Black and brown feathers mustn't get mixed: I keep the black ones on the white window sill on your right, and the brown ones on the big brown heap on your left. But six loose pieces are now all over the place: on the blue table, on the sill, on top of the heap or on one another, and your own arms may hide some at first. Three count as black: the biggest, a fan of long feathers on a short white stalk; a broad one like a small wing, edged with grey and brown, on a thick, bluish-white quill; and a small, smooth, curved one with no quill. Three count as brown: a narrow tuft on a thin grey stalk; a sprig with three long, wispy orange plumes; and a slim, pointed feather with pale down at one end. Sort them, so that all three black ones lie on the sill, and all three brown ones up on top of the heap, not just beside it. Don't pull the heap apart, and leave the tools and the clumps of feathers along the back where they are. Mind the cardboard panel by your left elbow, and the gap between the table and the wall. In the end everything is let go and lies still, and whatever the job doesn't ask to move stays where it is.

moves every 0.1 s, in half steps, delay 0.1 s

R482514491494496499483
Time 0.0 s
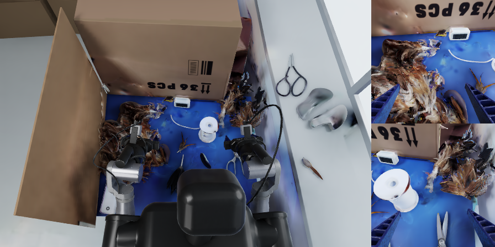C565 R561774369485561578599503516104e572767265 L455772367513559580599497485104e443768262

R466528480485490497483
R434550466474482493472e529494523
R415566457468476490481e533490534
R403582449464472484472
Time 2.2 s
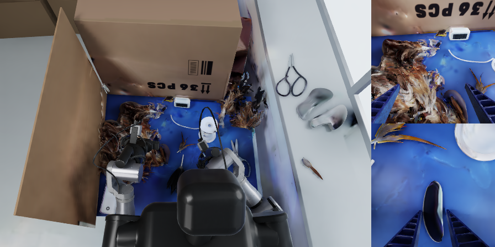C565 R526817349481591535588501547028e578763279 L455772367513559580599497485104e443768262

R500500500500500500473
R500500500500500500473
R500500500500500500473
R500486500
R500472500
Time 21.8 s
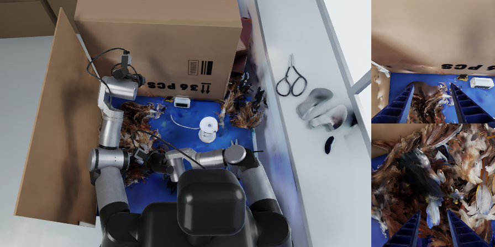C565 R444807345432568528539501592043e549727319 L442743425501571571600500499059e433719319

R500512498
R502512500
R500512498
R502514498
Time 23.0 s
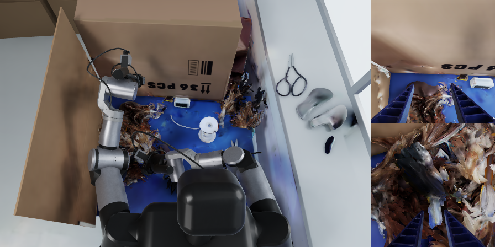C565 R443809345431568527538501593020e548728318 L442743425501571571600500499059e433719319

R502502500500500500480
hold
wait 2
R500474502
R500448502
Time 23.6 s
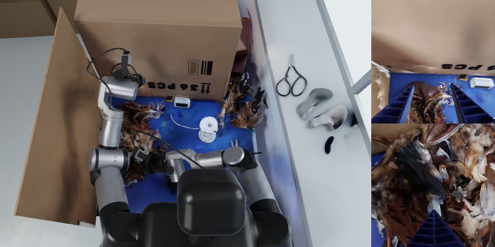C565 R444809346432568527538501593000e548727319 L442743425501571571600500499059e433719319

R496456501
R493482495
R497498496
hold
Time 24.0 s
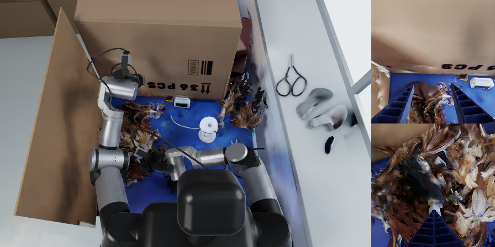C565 R444803346432568527538501593000e550724321 L442743425501571571600500499059e433719319

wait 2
R500504498498498500532
R502510498496498501532
R505512503496498501523
R503508504498498500505
R503506506498498500500
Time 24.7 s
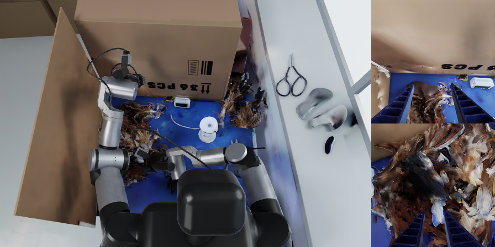C565 R444805345431568524536504593030e549724321 L442743425501571571600500499059e433719319

R503510504496496501500
R505512505496496499500
R505508507
R501506504498498500500
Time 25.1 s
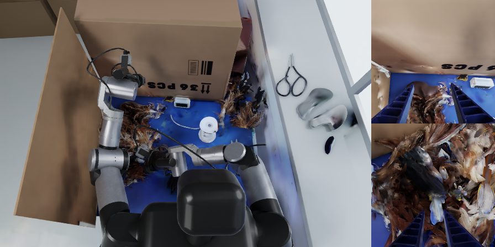C565 R445807345431569521534506594030e548722321 L442743425501571571600500499059e433719319

R498510500496496501500
R499512504496496501500
R501512506e497510496
R501512506e503518493
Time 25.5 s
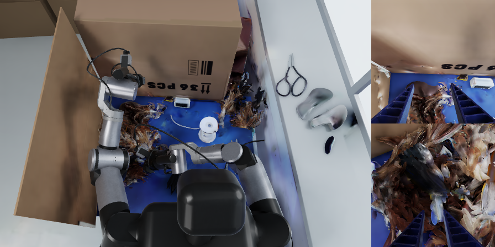C565 R445809345430569517531509595030e547721321 L442743425501571571600500499059e433719319

R500510500
R498508502
R500510500
R500512502500500500493
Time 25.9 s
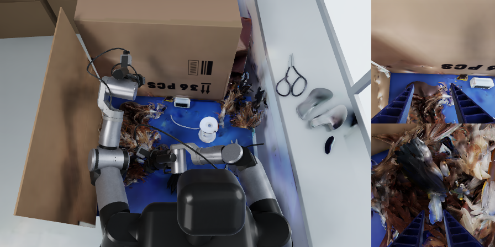C565 R445810345429569517532509594030e547723320 L442743425501571571600500499059e433719319

R502512500500500498493
R502508502500502498471
R505506503502502498474e506510497
R507508505502500498487
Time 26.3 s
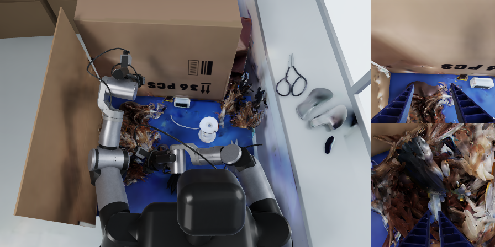C565 R444811346430569518532509594000e546724320 L442744425501571571600500499059e433719319

R504506497
R504506499
R504506499
R504500499
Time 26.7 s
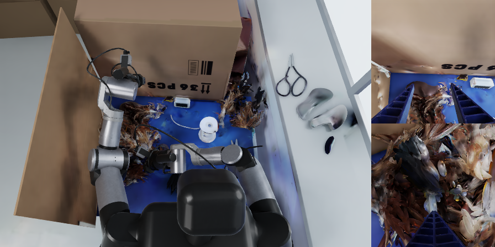C565 R444811346429569517532509594000e547724320 L442744425501571571600500499059e433719319

R504494499
R504492499
R502490500
R500486500
R498484500
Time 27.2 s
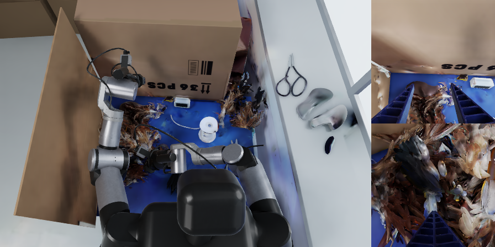C565 R445810345430569517532509594000e548724320 L442744425501571571600500499059e433719319

R498486500
R500486500e510502500
R500486502e511502502
R500486500
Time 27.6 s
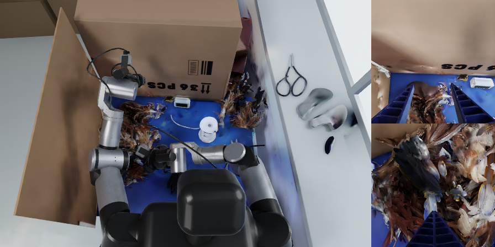C565 R445807346430569517532509594000e549723321 L442744425501571571600500499059e433719319

R500486500
R498486500
R498490502
R498496502
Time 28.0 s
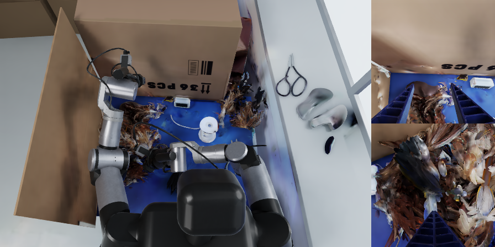C565 R445805345430569517532509594000e550722321 L442744425501571571600500499059e433719319

hold
hold
hold
R502476502
R505456503500502500500
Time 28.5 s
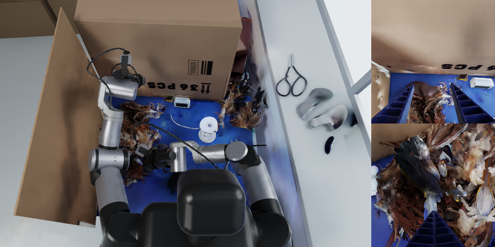C565 R445804345430570517532509594000e552720322 L442744425501571571600500499059e433719319

R531430512500514498500
R557418520499524494500
R587430528497534493500
R606450531496542491500
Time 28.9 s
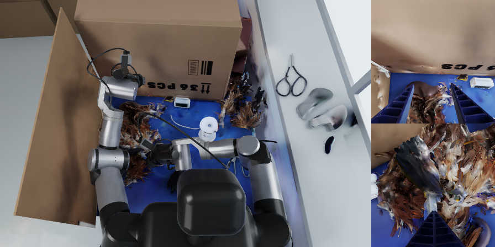C565 R457789351437572528549509587000e561715325 L442744425501571571600500499059e433719319

R622464532494546489500e579496497
R621464526492546491500e574500494
R625466523493548493500
R625466523495546493500
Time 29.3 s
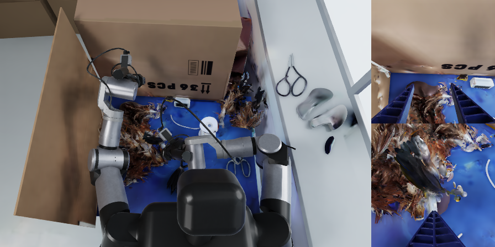C565 R483783358456578543577508564000e576711324 L442744425501571571600500499059e433719319

R625468517493546495500
R627468515493548495500
R628468510493548495500e565494478
R628466508493546497500e564498474
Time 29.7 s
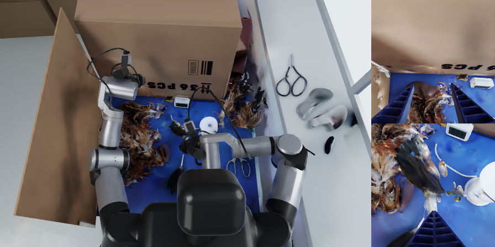C565 R510776361476582552594506533000e589706321 L442744425501571571600500499059e433719319

R629468504494548499500
R629466504496548499500
R620468500496546499500
R613470497496544499500
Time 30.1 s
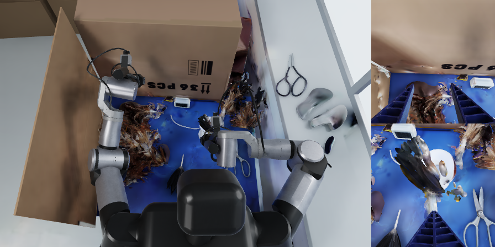C565 R537770362496585553600506498000e601703315 L442744425501571571600500499059e433719319

R585478496498532498500e538494473
R561484499498522498500e526498479
R526494497498510500500
R509496502
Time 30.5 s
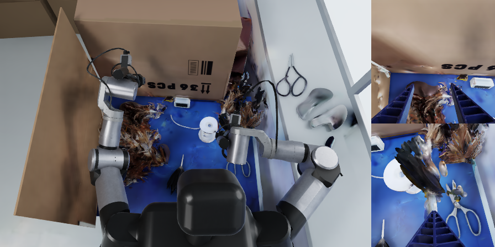C565 R550766361505586551598505481000e607701311 L442744425501571571600500499059e433719319

R500500500
hold
R520496500500510500500
R542490498500518500500
R578480493500530500500
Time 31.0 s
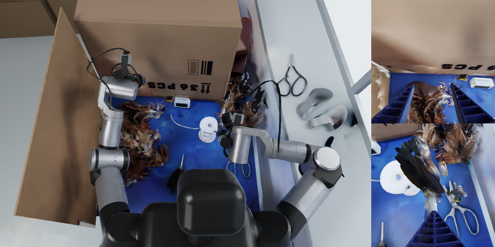C565 R554765361509586551597505475000e610699309 L442744425501571571600500499059e433719319

R602474489498540500500
R619470486498548498500
R627468484500550498500
R633466481500552498500
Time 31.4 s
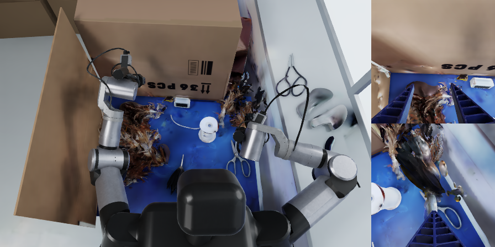C565 R577760358524586544584504446000e617694301 L442744425501571571600500499059e433719319

R632466477500554498500
R629466473500556498500
R631468471502556498500
R632478467501558496500
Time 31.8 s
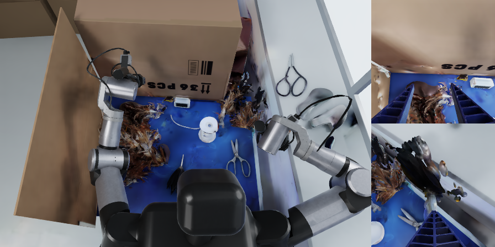C565 R603753353540586532557504418000e624687290 L442744425501571571600500499059e433719319

R633490463499558496500
R630502457499560494500
R631510453500562492500
R626514448499560492500
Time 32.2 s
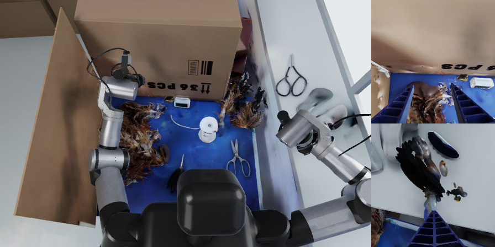C565 R630752344553584512517503402000e626684283 L442744425501571571600500499059e433719319

R624512444499560492500
R617514441497562493500
R613516440495562495500
R583532454497546496500
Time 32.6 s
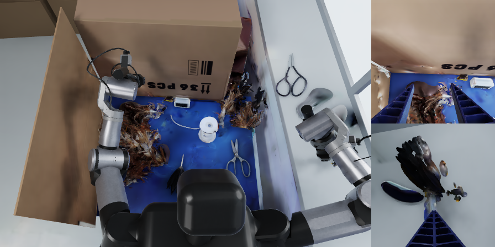C565 R654755333557581486475501403000e627685281 L442744425501571571600500499059e433719319

R557548467497532496500
R527546483498516498500
R513534491500508500500
R502518500500502500540
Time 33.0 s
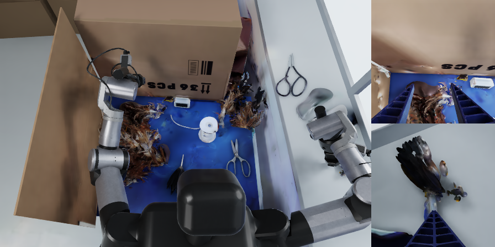C565 R661763329555580477461501408000e627688282 L442744425501571571600500499059e433719319

R502510498498500500540
R502504500500500500535
R502502498500500500516
R500500500500500500505
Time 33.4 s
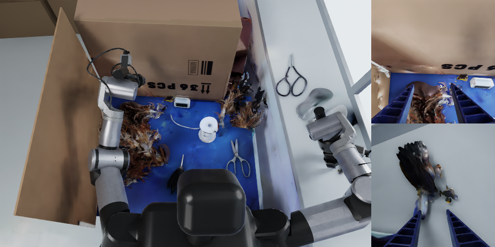C565 R661764329555580477461500408044e627688283 L442744425501571571600500499059e433719319

hold
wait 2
R487480505
R474460511
R463450519
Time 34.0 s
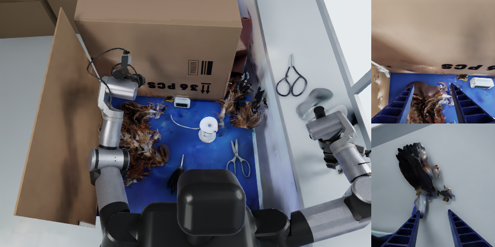C565 R659760329555580476460500408045e627688283 L442744425501571571600500499059e433719319

R463450521
R476472515
R491490508
hold
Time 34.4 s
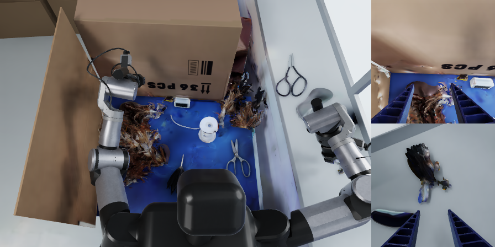C565 R654754332555580477461501408045e626687285 L442744425501571571600500499059e433719319

hold
R481492506500494502500
R463482511501490504500
R428488520504480509500
R404500520505472513500
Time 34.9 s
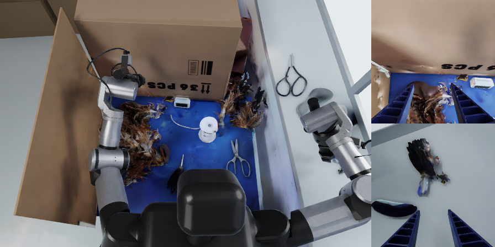C565 R647752333554582481467500406045e626686285 L442744425501571571600500499059e433719319

R384510512505466515505
R374516503505466515505
R372518490503466516507
R372520481501468516505
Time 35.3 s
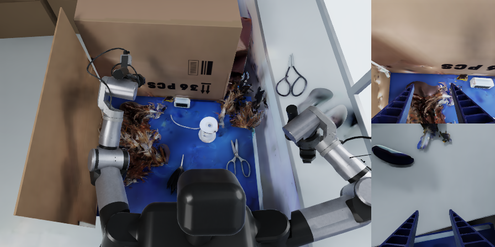C565 R622755334547588495489500401051e626685284 L442744425501571571600500499059e433719319

R381540474501470514507
R389558470500472512505
R399576462500476510500e491520526
R407584461500478510500e488528533
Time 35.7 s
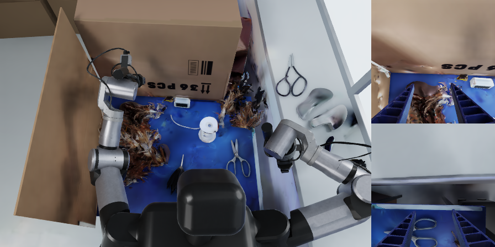C565 R599766329538592504507501400057e625689288 L442744425501571571600500499059e433719319

R410586456498478509500
R409586452496480509500
R409584448496480509500
R410582446496480509500
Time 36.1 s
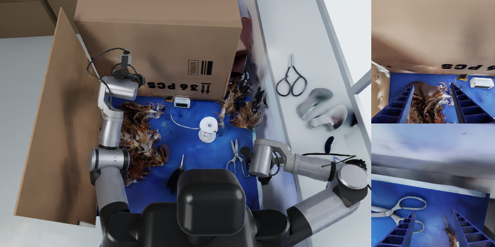C565 R581783320532594508521501402057e621699296 L442744425501571571600500499059e433719319

R409582440496482509500
R411580438496482509500
R421576440495482507500
R430572444495486505500e448566528
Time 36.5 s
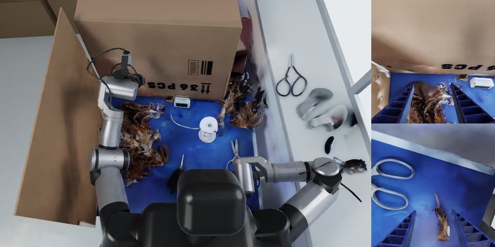C565 R563800309525596510533502406057e612715303 L442744425501571571600500499059e433719319

R454560460496492503500e461542520
R474548479498494502500
R493526493
R499508496
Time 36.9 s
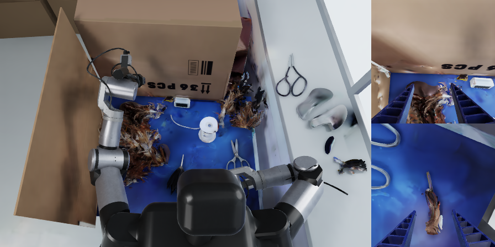C565 R556809303522597509537500407057e606723306 L442744425501571571600500499059e433719319

hold
hold
R501522504500496500500
R501542506500492500500
R502544500
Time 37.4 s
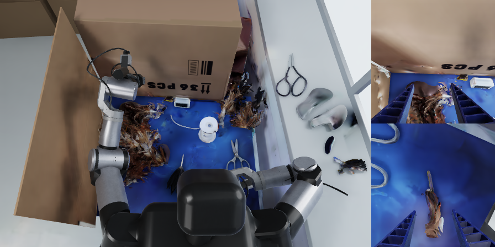C565 R556813304522597510540501408057e606725306 L442744425501571571600500499059e433719319

R502536498
R500520498500500500460
R502508498500500500460
R500500500500500500460
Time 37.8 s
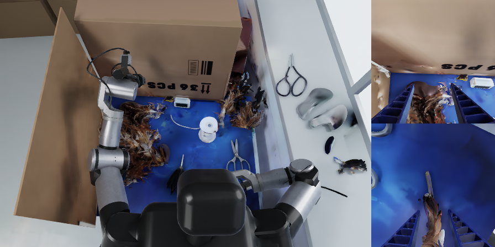C565 R556818304522597510540501408025e605727305 L442744425501571571600500499059e433719319

R500500500500500500475
R500500500500500500489
R500500500500500500493
R498500502500500500493
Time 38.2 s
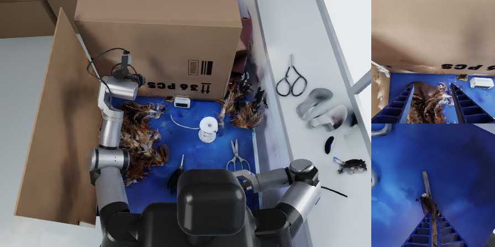C565 R556818304522597510540501408008e606726305 L442744425501571571600500499059e433719319

R498500500500500500493
R500486500
R500472500
R498450502
R498436502
R497458505
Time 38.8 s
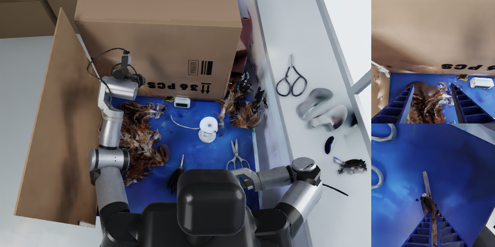C565 R556809304522597509540500408008e606724306 L442744425501571571600500499059e433719319

R498486502
hold
hold
R492496510500490500493
R481492520500480500493
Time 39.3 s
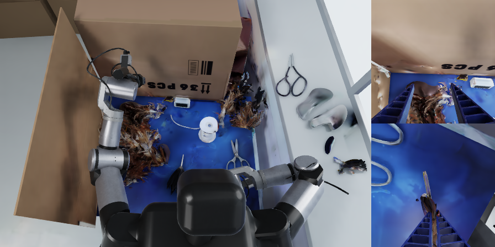C565 R556807304522597511543500410008e605722308 L442744425501571571600500499059e433719319

R464488537500466500493
R452486550500456500493
R442484562504448499493
R437482567504444497493e445472543
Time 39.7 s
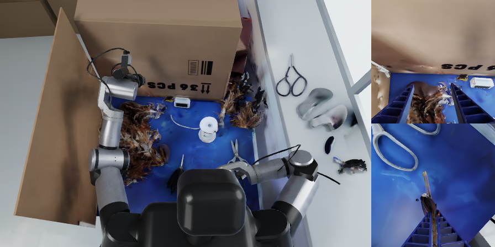C565 R547804314518597517569500427008e599719313 L442744425501571571600500499059e433719319

R436482569505444495493e441470542
R435480575509444496493
R430482572509444496493
R426482573511444496493
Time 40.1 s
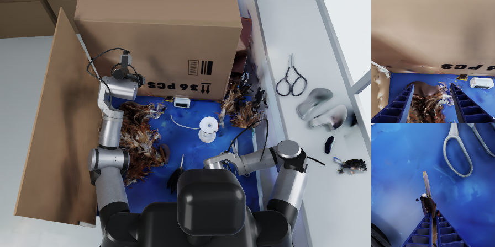C565 R533801328511595528593500462008e588714320 L442744425501571571600500499059e433719319

R420482574514444497493
R416484575516446497493
R408486572518446499493e451504511
R401486570518446501493e456510506
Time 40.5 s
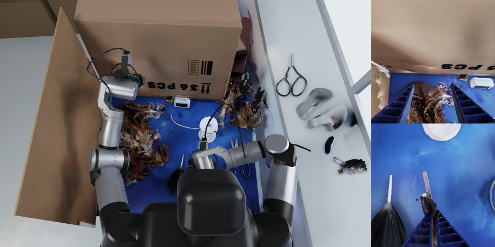C565 R516797343499591541600500504008e577711324 L442744425501571571600500499059e433719319

R392488561517448505493
R387486560520448506493
R381488551522448508493
R378488543522448510493
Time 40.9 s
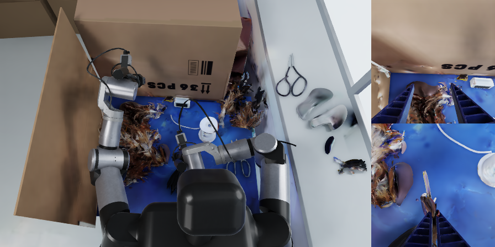C565 R492795354477585548591501542008e568713325 L442744425501571571600500499059e433719319

R373490530521448512493e462528495
R372490524521450514493e466536490
R369494507518452521493
R369494498519452523493
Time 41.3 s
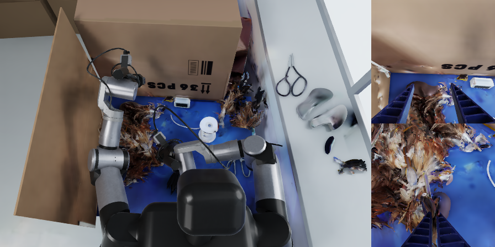C565 R464792359449572546568501573008e560718324 L442744425501571571600500499059e433719319

R381524486516456521493
R390550480514458522493
R423562480509470517493
R449556487506480511493e464550470
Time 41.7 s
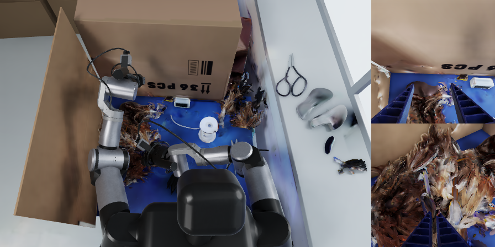C565 R442799355426558534543501590008e552726320 L442744425501571571600500499059e433719319

R468538492503486507493
R479526496501492506493
R490514502502496502533
R498508498500500500533
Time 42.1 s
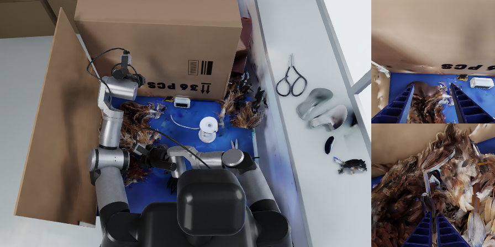C565 R436804353422555530536500593015e547731317 L442744425501571571600500499059e433719319

R500502500500500500525
R500500500500500500506
hold
hold
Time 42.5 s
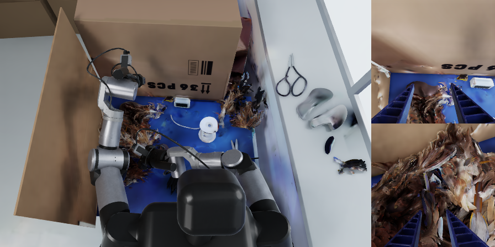C565 R436805353422555530536500593039e547730317 L442744425501571571600500499059e433719319

hold
R500478500
R498454500
R518432509497512494500
R538424517493524487500
R563450521488538482500
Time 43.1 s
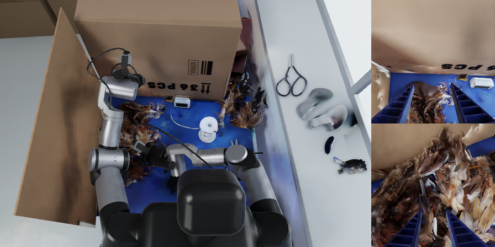C565 R441794356428560536545500589039e550725320 L443744425501571571600500499059e433719319

R579484522485548476500
R594504515481552475500
R593498509479552477500e502494502
R595500498478552480500e504500501
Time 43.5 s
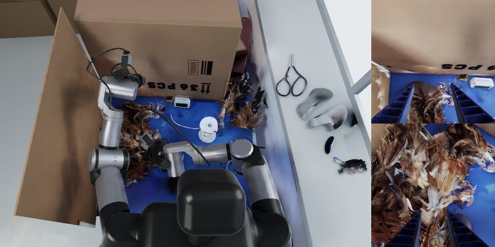C565 R461793360457576549575500566039e552720323 L443744425501571571600500499059e433719319

R593504488475552484500
R587508477473552487500
R587510473471554487500
R581514464470552491500
